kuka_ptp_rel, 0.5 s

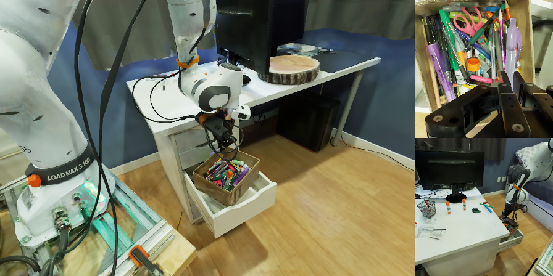R joints -22 43 11 -129 2 168 -7, 479 -60 -93, -3 15 -99, 13 98 14, 10. Camera -26 -501 438, 57 58 -58, 67 -74 -9

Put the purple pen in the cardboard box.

PTP_REL {A1 1.16, A2 9.80, A3 -1.24, A4 7.04, A5 -0.68, A6 2.70, A7 -0.45}
GRIP(0.3)
